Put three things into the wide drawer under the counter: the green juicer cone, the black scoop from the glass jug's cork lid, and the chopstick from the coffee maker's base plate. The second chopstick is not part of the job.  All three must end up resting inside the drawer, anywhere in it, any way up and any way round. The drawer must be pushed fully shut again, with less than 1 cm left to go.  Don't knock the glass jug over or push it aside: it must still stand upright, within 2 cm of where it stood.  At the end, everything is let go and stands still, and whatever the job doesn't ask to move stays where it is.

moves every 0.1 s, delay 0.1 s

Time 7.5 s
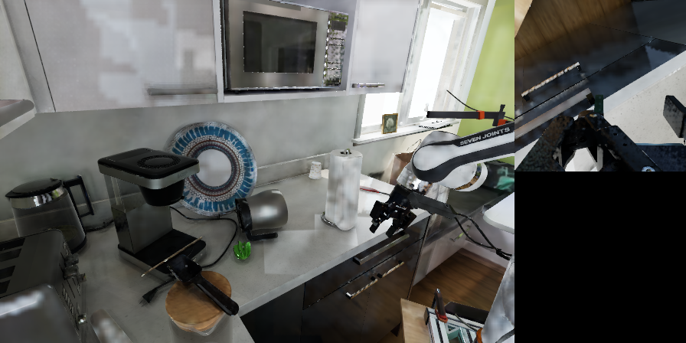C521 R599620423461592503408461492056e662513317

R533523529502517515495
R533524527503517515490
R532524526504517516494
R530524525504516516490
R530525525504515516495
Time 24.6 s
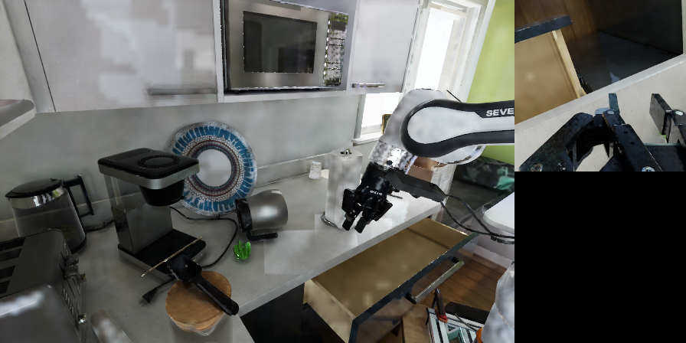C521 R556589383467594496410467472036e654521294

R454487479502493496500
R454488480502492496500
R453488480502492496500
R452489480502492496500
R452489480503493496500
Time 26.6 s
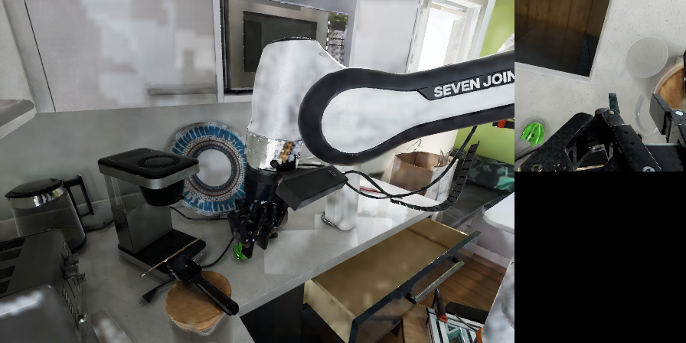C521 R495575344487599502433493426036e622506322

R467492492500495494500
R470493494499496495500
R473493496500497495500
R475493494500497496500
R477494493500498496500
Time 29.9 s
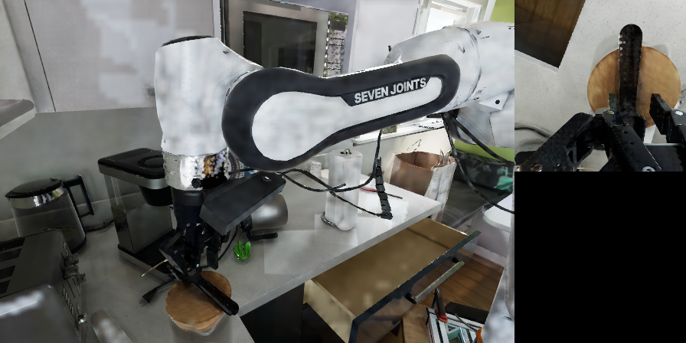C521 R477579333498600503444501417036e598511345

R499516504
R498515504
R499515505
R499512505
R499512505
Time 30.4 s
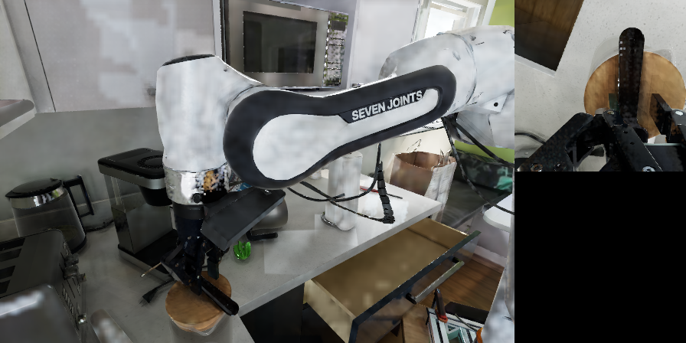C521 R477583333498600503444501417036e597511345

R498513505
R498514506
R498511506
R498509506
R498506505
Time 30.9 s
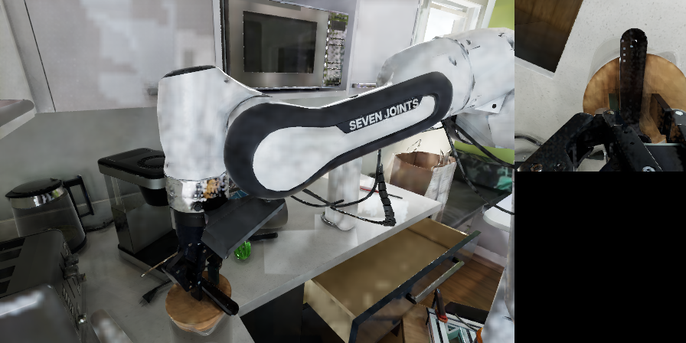C521 R476586333498600502444501417036e597511345

R498505505
R498505505
R498505505
R500504505
R501502504
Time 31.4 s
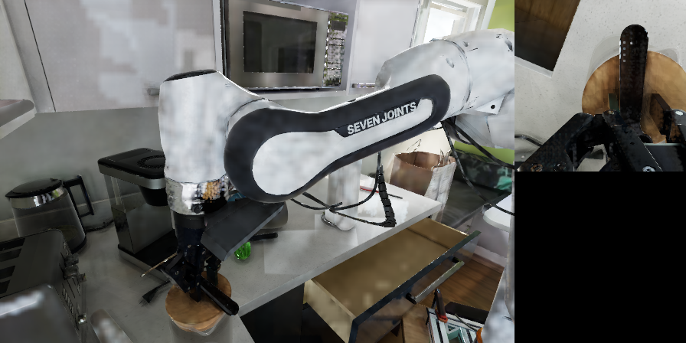C521 R475587334496600502444500417036e597511345

R502499503
R503498502
R503498501
R502498501
R502499500
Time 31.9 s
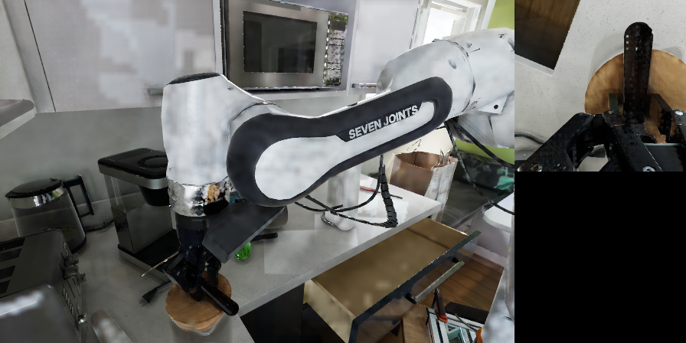C521 R476587334495600504444500417036e598511345

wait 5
R499500498
R499500498
R499500498
R499500498
R499500498499499500463
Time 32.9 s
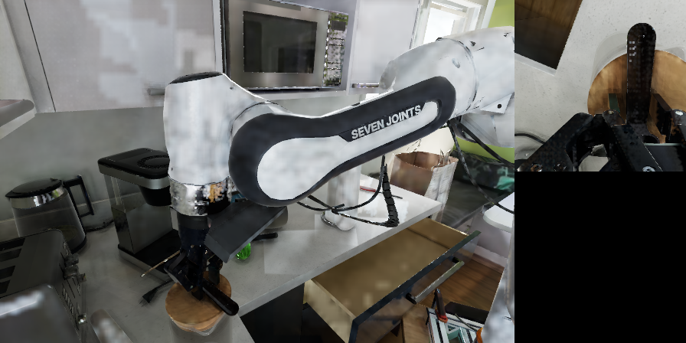C521 R476587335495600504443501418036e599511344

R499500499499499500463
R499500499499499500466
R499500500499500500476
R500500500500500500479
R500500500500500500479
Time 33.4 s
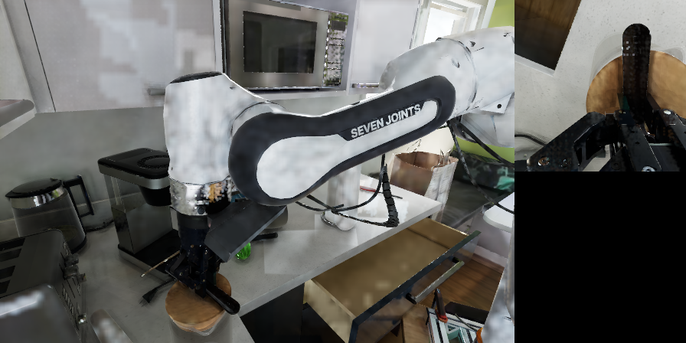C521 R476587334495600503444500417020e599511344

R500500500500500500479
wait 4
R500492499
R501484498
R503467496
R507453495
R521459504501498498490
R534470513501497498490
R540483520501496498490
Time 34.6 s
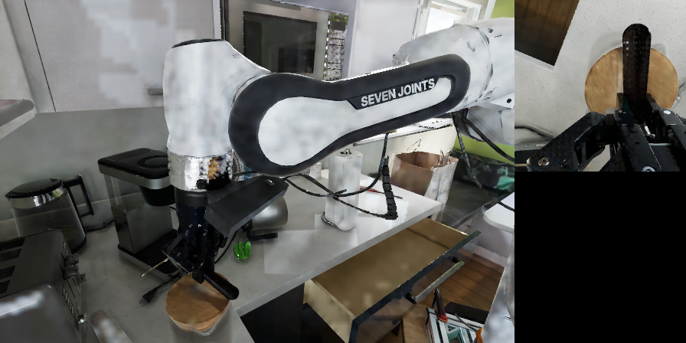C521 R478576334494600501445497416020e602509341

R546497527502497498490
R549507530503497497490
R549512530504497498490
R548514530504497499490
R547515529504497500490
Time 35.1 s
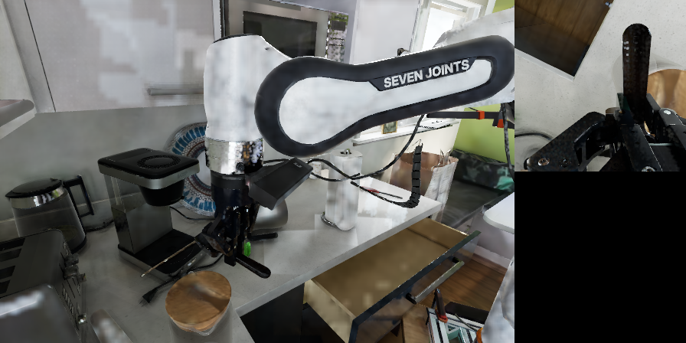C521 R491577343497600499450498413020e613506332

R546514529503497501490
R546515528503496501490
R545515528503496501490
R544515527503496501490
R543516525503496501490
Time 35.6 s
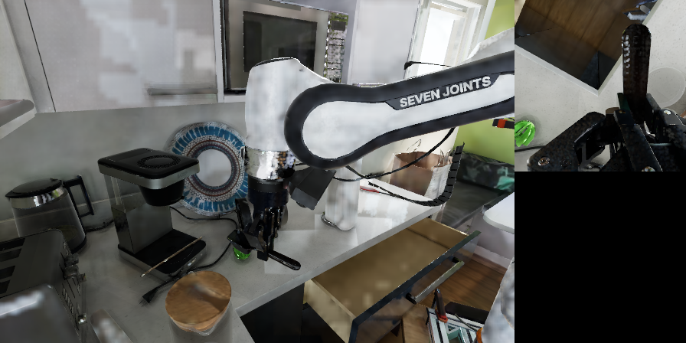C521 R506584354498600500455499411020e623506323

R543516525502496501490
R542516523502496501490
R541516522501496501490
R541516521501496502490
R540515520501496502490
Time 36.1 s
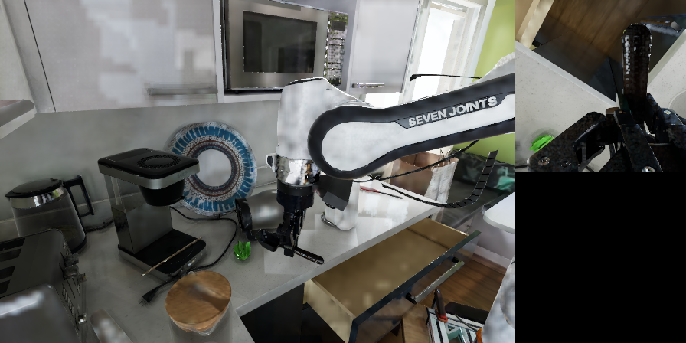C521 R520590365498600500459499409020e630507317

R540515520501495501490
R540516519501495501490
R538516518501495501490
R538516518501495501490
R538516519501495501490
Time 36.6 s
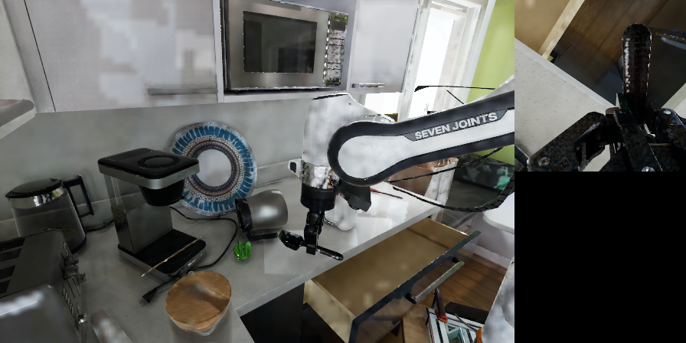C521 R534597375498600500464499407020e636508313

R537515519501495501490
R537516520501495501490e521504496
R538516521501494501490e520504497
R538516522502494500490
R539516523503494499490
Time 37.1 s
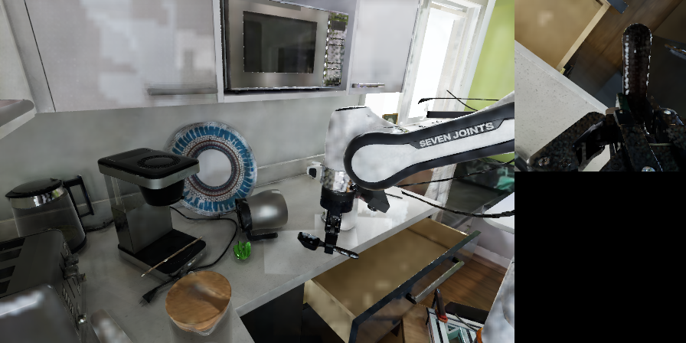C521 R547604383496600498468497405020e641509311

R539517523503494499490
R538516524503494499490
R539516525503494499490
R541516527503494499490
R540516527503494498490
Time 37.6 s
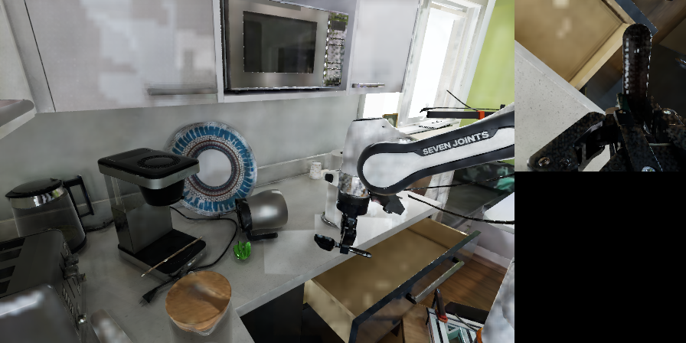C521 R560611392496600498474497403020e643509311

R541516527503494498490
R541517527502494498490
R540516527502494498490
R539517527502494498490
R539519528502494498490
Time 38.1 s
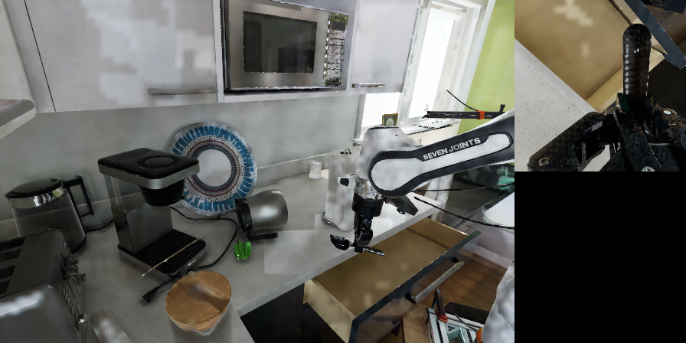C521 R575617401496600498479497402020e643509312

R538520527502494498490
R538522527501494498490
R538523527501494497490
R537523527501494497490
R537525527501494497490
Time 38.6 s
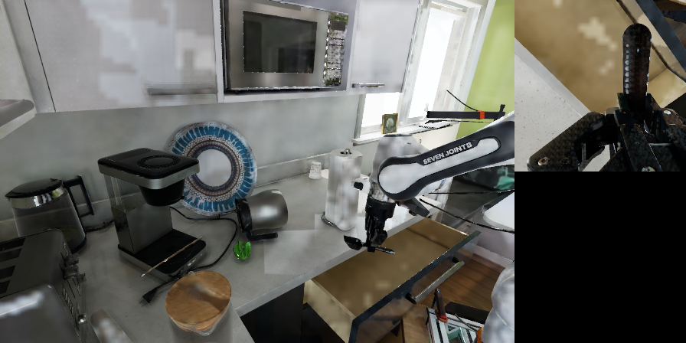C521 R588624410495600499485498401020e642508315

R537527527501494498490
R536527526501495498490
R531534522501495497490
R525540519501496497490
R519541514501496497490
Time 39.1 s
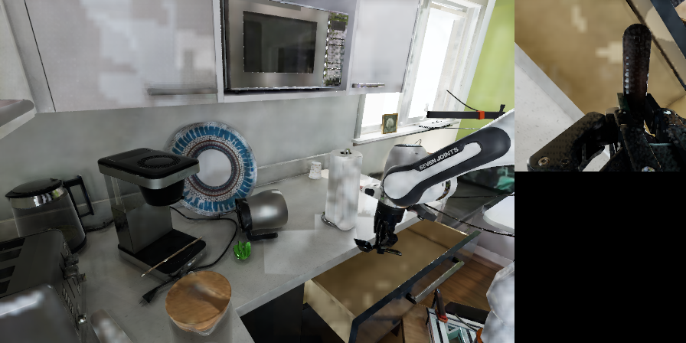C521 R599634418494600500489500401020e638506324

R513545510500496497490
R509548506500497497490
R506543504500497497490
R503545503499498498490
R500547504
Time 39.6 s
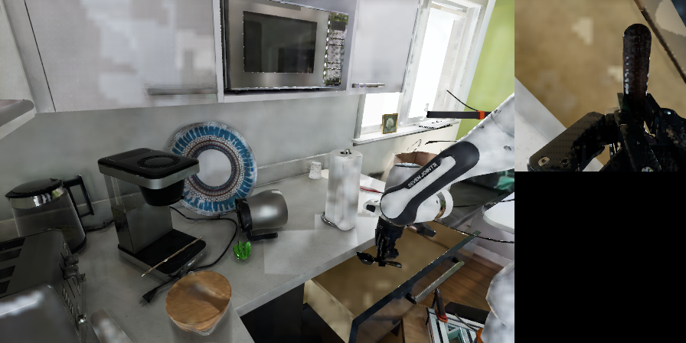C521 R603649420496600501490501400020e632505339

R498542504
R496545505
R494546506
R494543507
R495541508500498498490
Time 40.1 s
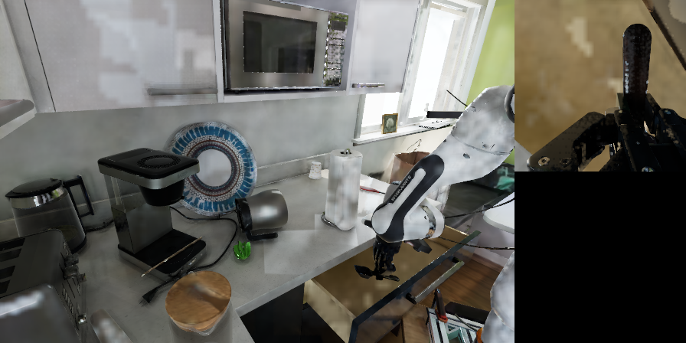C521 R603663420495600500490500401020e623507354

R496536508500498497490
R495532507500497498490
R494527506499497498490
R495522506
R496517507
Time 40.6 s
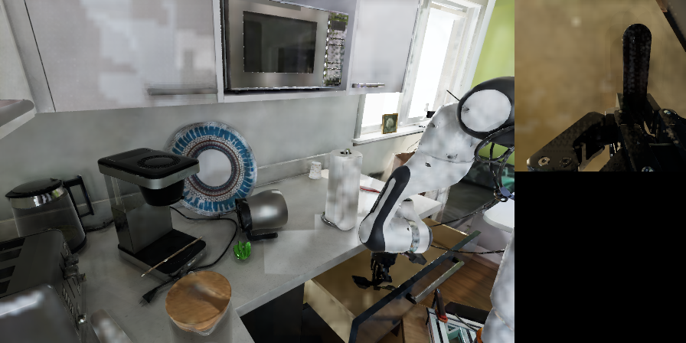C521 R603674421497600500491500400020e615511366

R497514505
R497513503
R496512501
R496513500
R496510501
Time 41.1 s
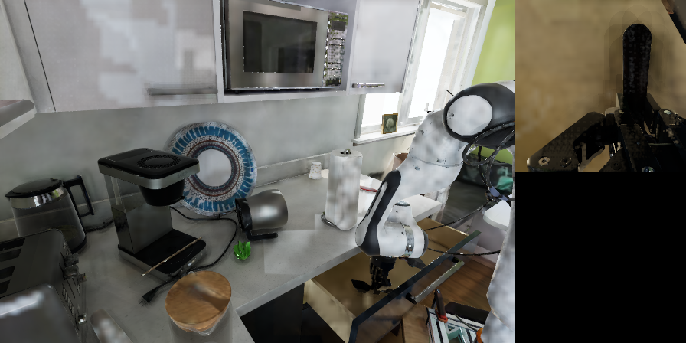C521 R604677420498600500491500400020e613514370

R496508502
R495506504
R495504504
R495503504
R495503504
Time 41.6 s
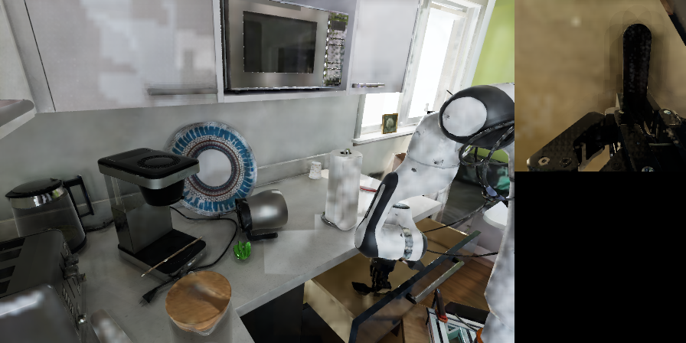C521 R604679420498600500491500400020e612515372

R496503504
R497503502
R499502501
hold
hold
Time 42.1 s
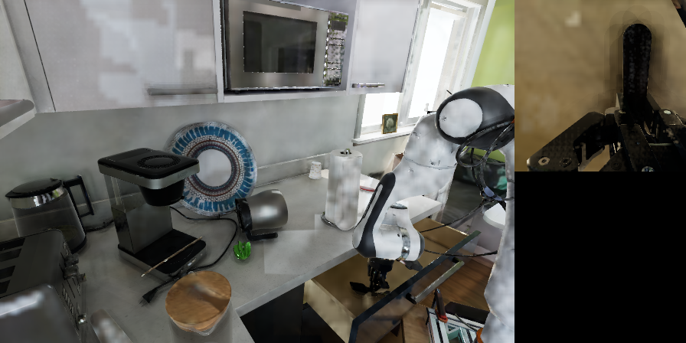C521 R603680421498600500492499400020e612515373

hold
hold
R500499500501500500514
R500499500501500500511
R500499499500500500511
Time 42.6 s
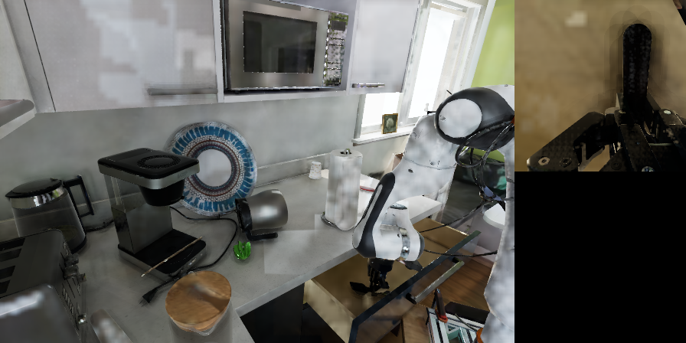C521 R603680421498600500492500400026e611515373

R500499498500500500505
hold
hold
hold
hold
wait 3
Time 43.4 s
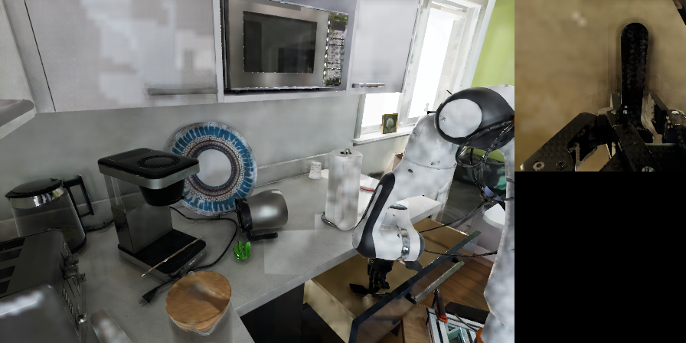C521 R603680421498600500492500400031e612515372

R500490495
R501482491
R501470491
R500460491
R498454492
R498450492
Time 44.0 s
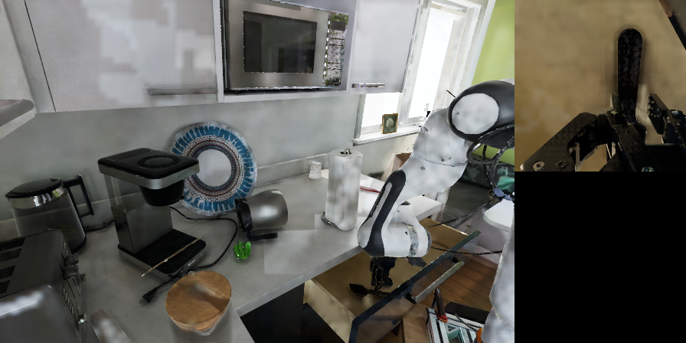C521 R604672420499600501493501400031e616511364

R499449493
R500449494
R498448498
R497447502499503501500
R489448500499506501500
